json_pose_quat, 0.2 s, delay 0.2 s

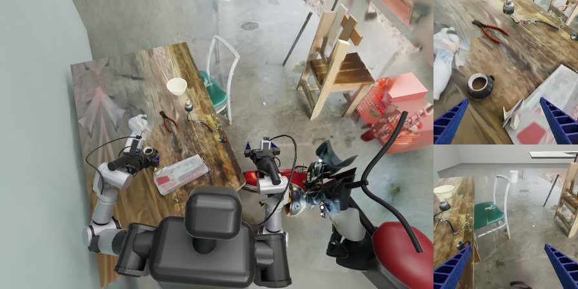R 534 -221 191, 96 14 -25, 15 -99 0, 103. L 437 318 166, 75 -19 -63, -22 -98 3, 103. Camera -119 -34 1185, 53 2 -85, 6 -100 2
{"right": {"position": [0.534, -0.221, 0.191], "rotation": [0.044, -0.790, -0.060, -0.609], "gripper": 0.103}, "left": {"position": [0.437, 0.318, 0.166], "rotation": [0.060, 0.898, -0.093, 0.425], "gripper": 0.103}}

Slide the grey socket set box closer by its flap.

{"left": {"position": [0.447, 0.267, 0.148], "rotation": [0.045, 0.921, -0.025, 0.387], "gripper": 0.089}}
